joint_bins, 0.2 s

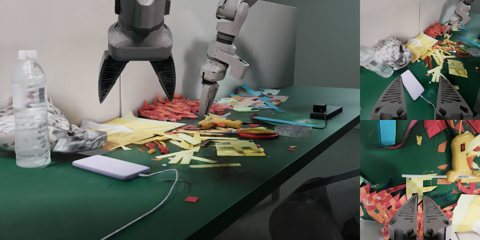R joints 32 -20 -133 -68 -26 35 33, 643 -126 23, 29 1 -96, -10 100 -2, 16. L joints 108 74 -44 -99 -34 36 -65, 464 433 147, 45 -46 -76, -71 -70 0, 119. Camera -28 1022 239, 55 -82 -18, -83 -55 0

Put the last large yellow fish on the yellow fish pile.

130 122 128 115 131 111 135 0 128 128 128 128 128 128 128 252
